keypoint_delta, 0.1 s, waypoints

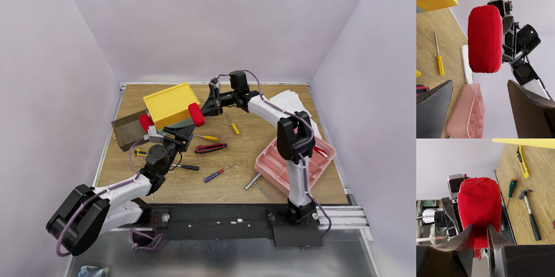R -28 647 499, -97 18 -13, 15 97 20, 15. L -72 658 414, 34 1 94, 18 -98 -5, 72. Camera 854, 0 87 50, 100 0 0

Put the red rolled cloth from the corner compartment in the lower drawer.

R500500499502514505498486499 L502494509502496500502505500
